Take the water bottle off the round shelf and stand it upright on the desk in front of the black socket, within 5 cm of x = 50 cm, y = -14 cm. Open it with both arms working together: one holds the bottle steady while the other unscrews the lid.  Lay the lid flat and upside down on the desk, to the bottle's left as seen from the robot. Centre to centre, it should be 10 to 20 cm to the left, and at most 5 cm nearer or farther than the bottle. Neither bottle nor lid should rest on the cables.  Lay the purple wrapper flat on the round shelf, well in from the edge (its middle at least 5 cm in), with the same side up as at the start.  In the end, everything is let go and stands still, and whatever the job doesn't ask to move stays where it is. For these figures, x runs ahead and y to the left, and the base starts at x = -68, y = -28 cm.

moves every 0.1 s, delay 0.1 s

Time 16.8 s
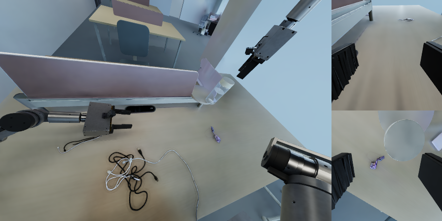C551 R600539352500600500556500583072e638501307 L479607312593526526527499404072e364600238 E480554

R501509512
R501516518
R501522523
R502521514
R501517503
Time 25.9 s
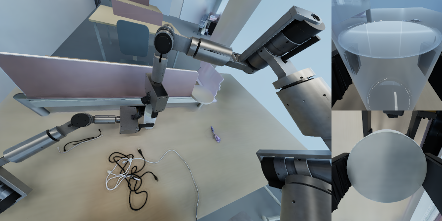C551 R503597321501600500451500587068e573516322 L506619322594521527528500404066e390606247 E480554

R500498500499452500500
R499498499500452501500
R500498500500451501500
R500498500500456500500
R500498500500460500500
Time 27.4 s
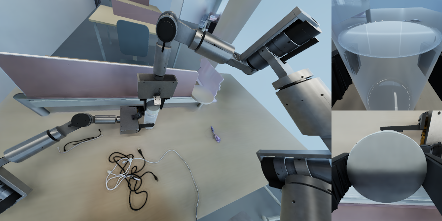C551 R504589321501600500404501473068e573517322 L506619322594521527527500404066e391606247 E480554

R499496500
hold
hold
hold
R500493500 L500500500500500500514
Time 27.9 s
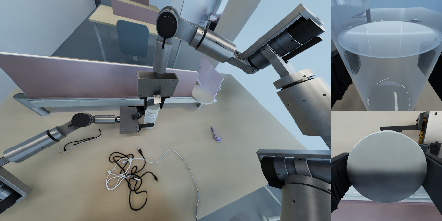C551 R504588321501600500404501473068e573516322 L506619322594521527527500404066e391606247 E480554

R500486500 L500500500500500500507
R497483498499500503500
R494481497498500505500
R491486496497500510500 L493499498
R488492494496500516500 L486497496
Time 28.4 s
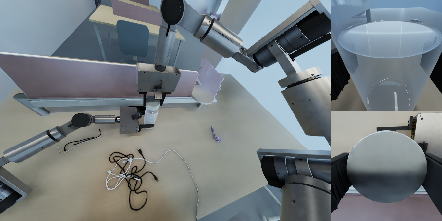C551 R502580320495600498404494472068e576514322 L506619322594521527528500404073e390606246 E480554

R487494493495500518500 L476495494
R487495493495500517500 L468493492
R487495493495500517500 L459488488
R487495492494500518500 L453483485
R487495492494500518500 L457473484501500497500
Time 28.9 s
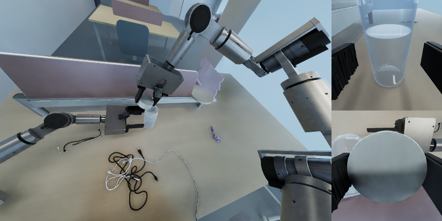C551 R492576316458590488414457474068e593520328 L487613316594521527527501404073e376606239 E480554

R488495493495501517500 L461465484502500494500e474501476
R488496493495501516500 L465460483502500493500e479501477
R488496493495500516500 L468457483502499493500
R491497494496500513500 L480455488502499494500
R493498496497500511500 L490451493502500494500
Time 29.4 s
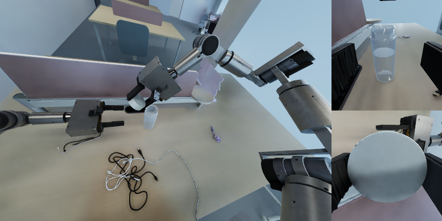C551 R485573312433572481431430480068e605529330 L470591307596509528528500404073e364605230 E480554

R495499497498500508500 L501456498502501494500
R497500498498500504500 L507464502501500496500e509500512
R498499499 L507474501501500497500e509501509
L505482501
L502492501
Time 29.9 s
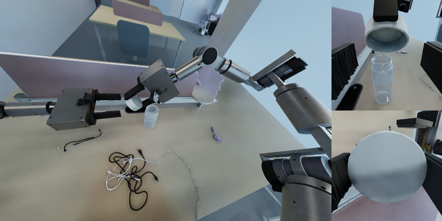C551 R483572311427565479437424482068e608533331 L472573307596501527527500404073e364603233 E480554

L500498500
hold
hold
L506500502
L511501504
L513500504
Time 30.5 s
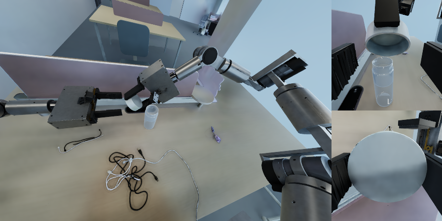C551 R483572311427565479437424482068e608533331 L474573308596501527527500404073e365603235 E480554

L513500504
L514500504
L513500503
L513500503
L513500503
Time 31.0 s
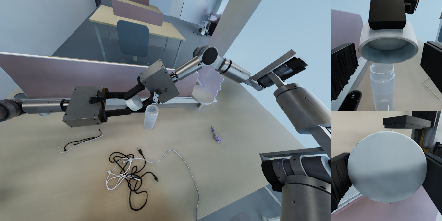C551 R483572311427565479437424482068e608533331 L481573310596501527527500404073e370603239 E480554

L512500503
L511500502e511504504
L506500501500500499495e508504501
L501499500500500499495
L500500500500500500491
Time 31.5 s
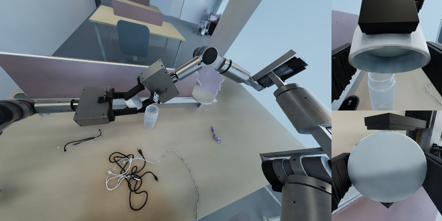C551 R483572310427565479437424482068e608533331 L486573311596500527527500404069e373604241 E480554

L500500500500500500495
L500500500500500500491
L500500500500500500495
L500500500500500500495
L500500500500500500495
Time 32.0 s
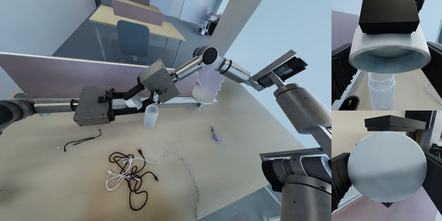C551 R483572310427565479437424482068e608533331 L486573311596500527527500404068e373604241 E480554

L500500500500500500505
hold
hold
R500501500500500500514
hold
hold
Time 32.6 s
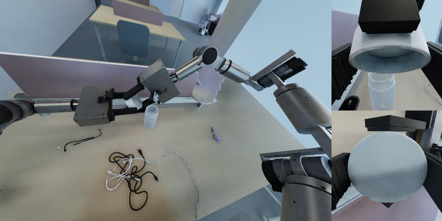C551 R483572310427565479437424482071e609533331 L486573311596500527527500404068e373604241 E480554

hold
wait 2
R506495501 L495505498
R512490503 L489510497
R522484507 L487514498490498500500
R530480508499501500500 L489516499481496500500
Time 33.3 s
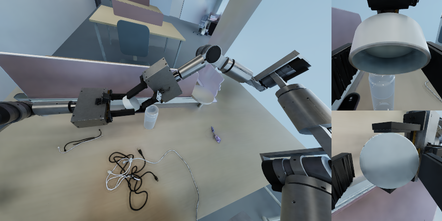C551 R487570311427565478437424482072e612532330 L483575311596501528528497404068e371605239 E480554

R544491508495512493500 L492518499471493500500
R554504507492521485500 L494519501462491499500
R558508506491522484500 L495520501460491500500e497495504
R557508505491522485500 L495519501460491500500e505499507
R558510505491522484500 L495517502460490499500
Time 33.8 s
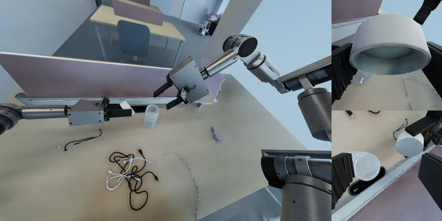C551 R514569314438577489422439513072e629527324 L478587311591521535540439432068e366601238 E480554

R556509506491522485500 L496517502460491499500
R557511505491522484500 L496517502459491499500
R557512504490522484500 L496517502460491499500
R557513503490522484500 L496517502462486499500e512498511
R556514502491522484500 L495518502464482499500e512503506
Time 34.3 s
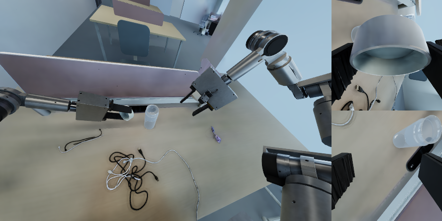C551 R549577317466594495424475559072e643527317 L475597312585546526545411513068e369598245 E480554

R553517501492525486500 L496520501466478499500
R551519500494527488500 L495521502466475500500
R549520499496529489500 L495522501467475500500
R548522498497531490500 L496521500467475500500
R548524497497531490500 L496522500467475501500
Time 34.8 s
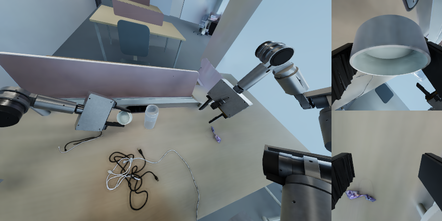C551 R575586317485599496458497591072e653532310 L473608312574561527524438575068e375598248 E480554

R547526496496531490500 L496521501467475501500e522503510
R546526496497530490500 L496521500467475500500e524503509
R546526495497530489500 L498520500467475500500
R546526495496531490500 L498526501479485500500
R547527494496531490500 L500531501492494500500
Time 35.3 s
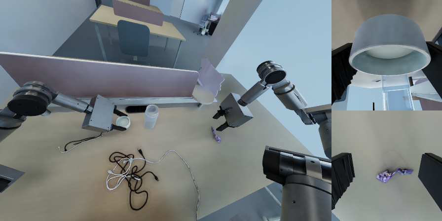C551 R603601315505600494522505597072e664544299 L471621313563576516480496598068e384600252 E480554

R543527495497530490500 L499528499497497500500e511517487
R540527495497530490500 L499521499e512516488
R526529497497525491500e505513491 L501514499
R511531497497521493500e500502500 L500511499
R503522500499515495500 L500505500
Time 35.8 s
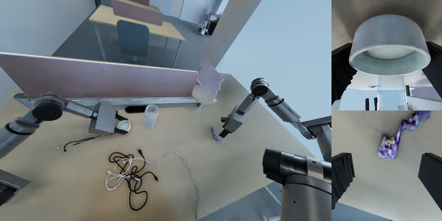C551 R620615313515597484565502576072e669552292 L470632312562577515477499597068e387605248 E480554

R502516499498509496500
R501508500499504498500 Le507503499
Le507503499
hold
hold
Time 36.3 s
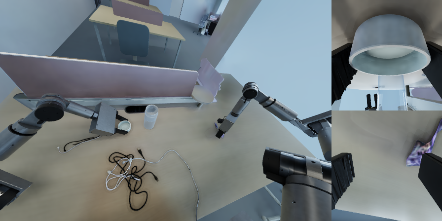C551 R621621313518596481574500567072e669549293 L470632312563576515477499597068e389606247 E480554

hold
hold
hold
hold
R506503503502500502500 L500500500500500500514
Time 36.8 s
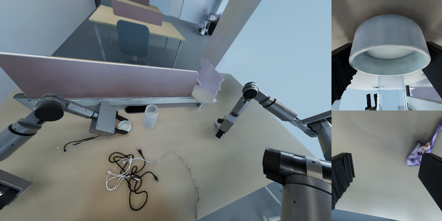C551 R621621313518596481574500567072e669553290 L470632312563576515477499597068e389606247 E480554

R511505506505501504500 L500500500500500500505
R519509510509503508495
R527512515512503511495
R524519512510503510491 L498495499
R519523508508503507491 L495489498e506501501
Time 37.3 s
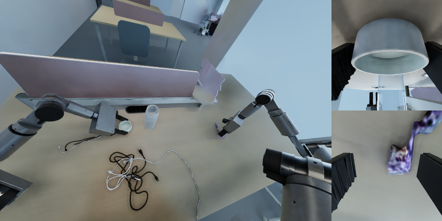C551 R631626320504600496576500565063e673569274 L470632312562577515478499597072e389606247 E480554

R511521503504502504494 L490481498e506500503
R503518499 L488475498
R500514499 L487467498
R500510500 L487462498
R500505500 L489464500e508490514
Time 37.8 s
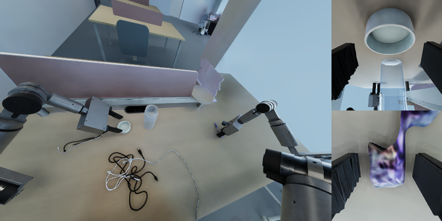C551 R634635320500600500577500564059e673575264 L463618310562577514478500598072e389604250 E480554

L493470501e513493512
L498478500
L497484500
R499500500500500500495 L498492500
R499500500500500500495 L500498500e507500501
